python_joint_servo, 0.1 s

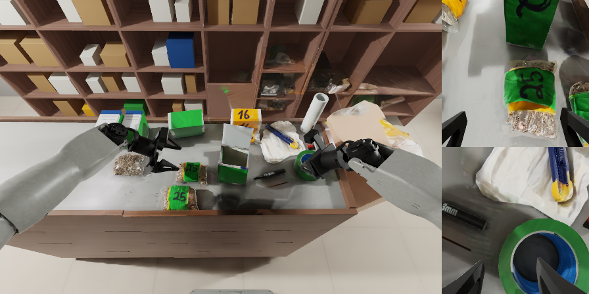R joints -20 -59 43 109 -52 -52 3, 531 -235 81, 39 32 -87, 64 -77 0, 49. L joints 36 54 -57 -81 32 0 64, 557 215 74, -3 -82 -58, -100 -1 6, 88. Torso joints -57. Base. Camera 158 60 727, 56 0 -83, 0 -100 0
right.servo_j([-0.341, -1.028, 0.754, 1.894, -0.906, -0.909, 0.060])
right.gripper.move(0.049)
left.servo_j([0.623, 0.947, -1.000, -1.405, 0.554, -0.006, 1.109])
left.gripper.move(0.088)
torso.move(-0.057)
base.move(0.000, 0.000, 0.000)

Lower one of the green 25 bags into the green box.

right.gripper.move(0.050)
left.servo_j([0.575, 0.957, -0.964, -1.413, 0.592, -0.112, 1.056])
left.gripper.move(0.089)
